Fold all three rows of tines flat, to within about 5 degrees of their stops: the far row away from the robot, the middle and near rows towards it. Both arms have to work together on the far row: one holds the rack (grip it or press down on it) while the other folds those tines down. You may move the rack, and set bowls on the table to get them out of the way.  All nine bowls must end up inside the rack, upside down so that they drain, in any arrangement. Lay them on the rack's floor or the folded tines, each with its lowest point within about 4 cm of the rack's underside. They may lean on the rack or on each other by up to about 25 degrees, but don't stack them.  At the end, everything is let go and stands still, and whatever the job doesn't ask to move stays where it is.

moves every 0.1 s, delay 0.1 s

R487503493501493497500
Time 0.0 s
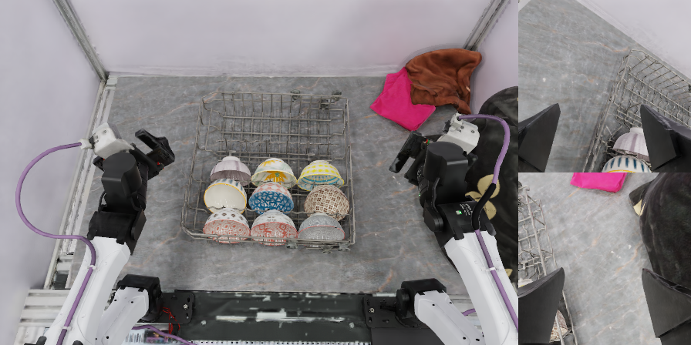C561 R585686362530545584591513461086 L429683372484526595586456526085

R473506487502486493500
R473505486502486493500
R469502485504483491500
R472501486504484489500
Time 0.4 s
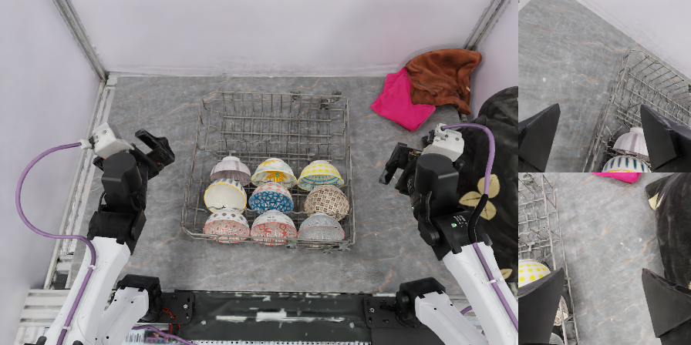C561 R578689358520544588596511473086 L429683372484526595586456526085

R478503488504488489500
R473503487504486489460
R474501487505486488460
R479501489505489490460
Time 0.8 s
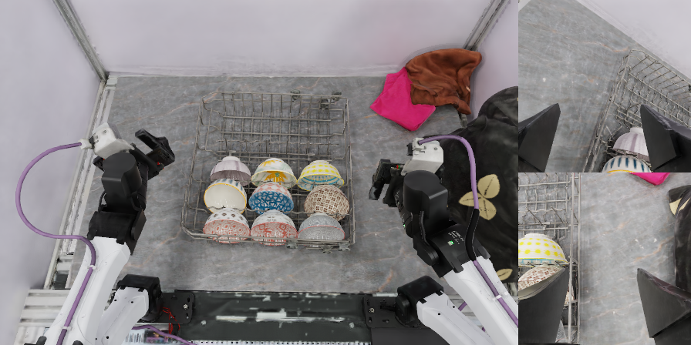C561 R568691353506541591600504491062 L429683372484526595586456526085

R476501488506487489477
R475500488507487489482
R479499490506489491492
R474499488506487491500
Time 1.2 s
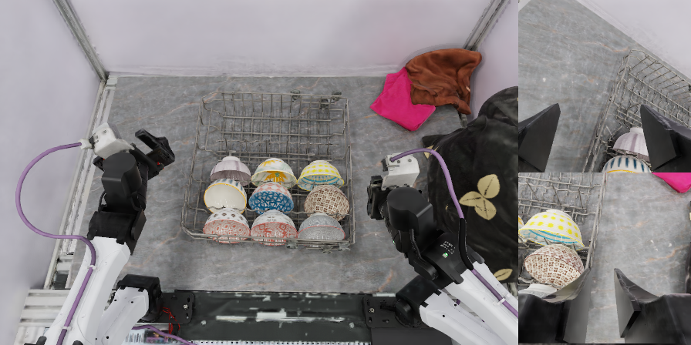C561 R558694347492539592599495511026 L429683372484526595586456526085

R475499488507487490500
R479499491507490492500
R474500488507487491500
R474500489507487491500
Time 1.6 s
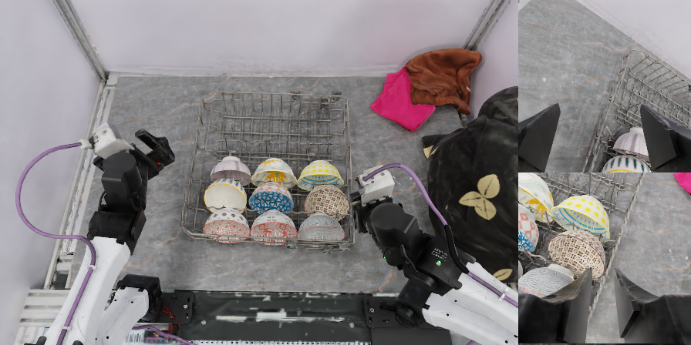C561 R548696342479538590595486528026 L429683372484526595586456526085

R478499492506490492500
R472502489506487491500
R471503489506486490500
R475501490506488492500
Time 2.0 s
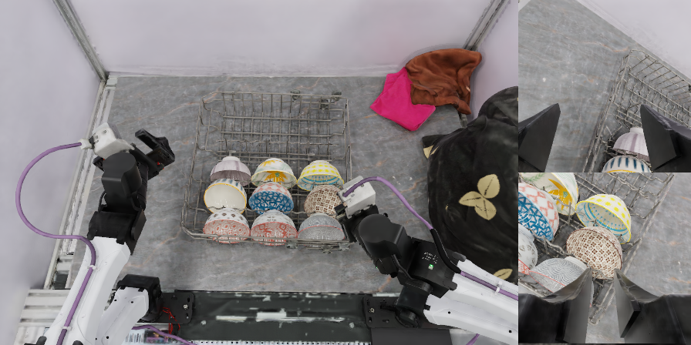C561 R540698337468537587588477542026 L429683372484526595586456526085

R471502489506486492500
R469501488507486492500
R472500490506488494500
R469501488506485493500
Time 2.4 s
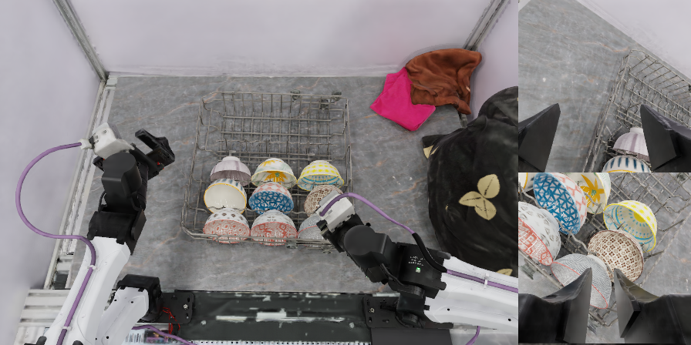C561 R531700332456539581577469556026 L429683372484526595586456526085

R467501488506484493500
R470499488506486495500
R464499484505483494500
R461499483505481494500
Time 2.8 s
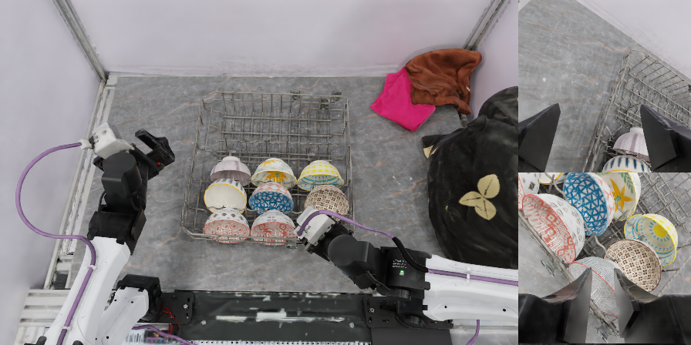C561 R523704328449541575564460565026 L429683372484526595586456526085

R465497485504483496500
R460492484504481497500
R459488484504481498500
R460486485504482499500
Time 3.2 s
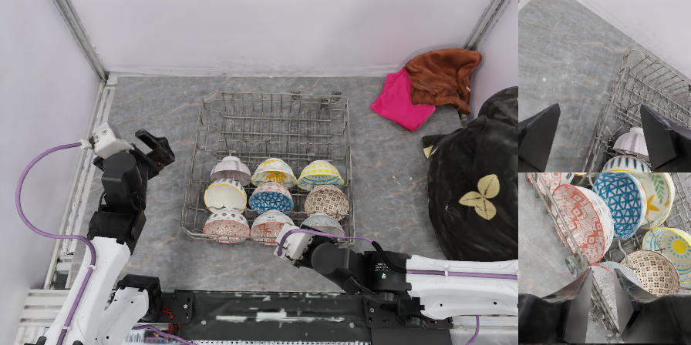C561 R516709324443548567547452574026 L429683372484526595586456526085

R464490488504481499500
R470493492504482500500
R473496494504482500500
R478494496503486501500
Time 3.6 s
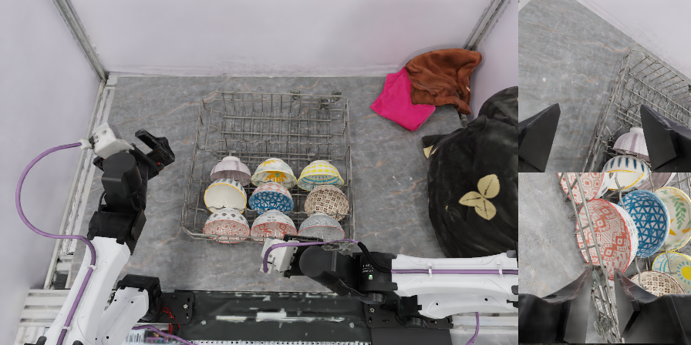C561 R509712320436551557530449580026 L429683372484526595586456526085

R483496499503488501500
R488498501503490501500
R490500502503491501500
R492503502502492500500
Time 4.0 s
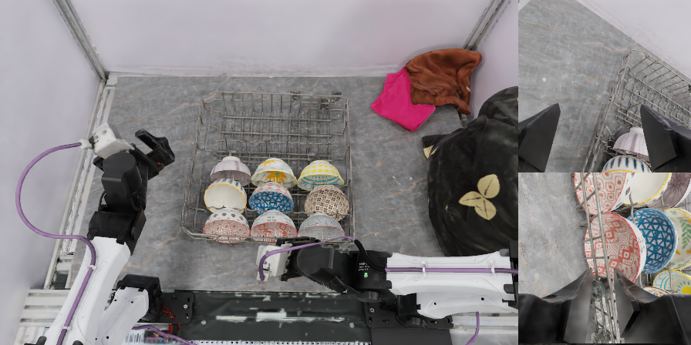C561 R505713319430552550520447582026 L429683372484526595586456526085

R494505502502492499500
R494506502502492499500
R494503501502494500500
R494501501502495501500
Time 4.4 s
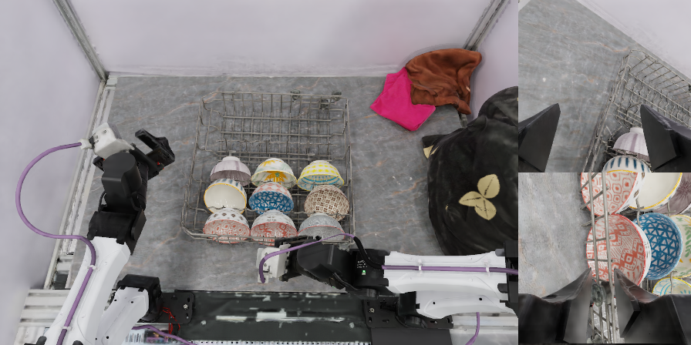C561 R505716320429553546513446583026 L429683372484526595586456526085

R494498501501497502500
R495496502501498502500
R496496502
R496496502
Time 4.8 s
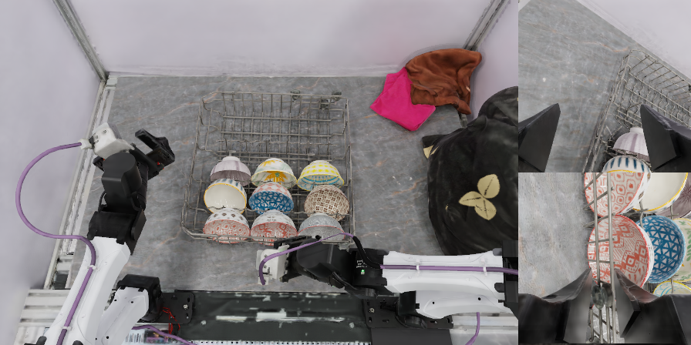C561 R505716320428554544510446583026 L429683372484526595586456526085

R497497502
R497497502
R498497501
hold
